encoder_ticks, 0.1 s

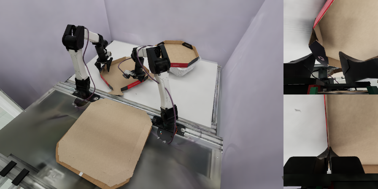R joints 48 125 99 -68 -10 -101, 270 -4 26, -19 6 -98, 50 86 -4, 1. L joints 8 101 66 -56 6 -6, 267 321 33, -1 -11 -99, 25 -96 10, 72. Camera -439 -318 735, 61 26 -74, 40 -92 0
2596,3465,3170,1270,1930,894,1,2141,3201,2800,1412,2118,1980,72

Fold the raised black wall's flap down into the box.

2614,3465,3149,1306,1942,901,0,2095,3191,2806,1395,2048,1909,68
